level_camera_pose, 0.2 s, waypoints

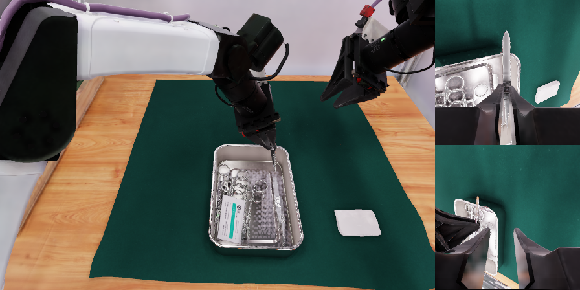R 226 340 475, -49 78 39, 85 53 1, 31. L 103 407 418, 45 85 26, 89 -45 -6, 9. Camera 494, -1 70 71, 100 1 0
R557585369451578539585553501031 L526602355545585526589455494009

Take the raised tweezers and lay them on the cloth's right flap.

R551583376436569533573568499030 L529598364562573528577436497000
